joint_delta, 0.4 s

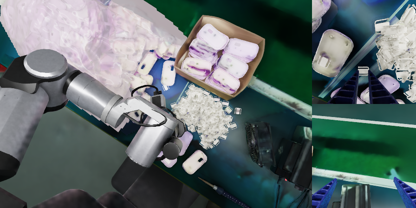R joints 1 -48 -13 -127 -50 60 -85, 442 -322 244, 80 20 -57, 26 -97 2, 103. L joints -46 40 -73 -116 47 84 -43, 200 80 15, -1 0 -100, 73 -69 0, 19. Camera 318 46 754, -10 17 -98, 57 -80 -19

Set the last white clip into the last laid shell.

L504444532481488570353493
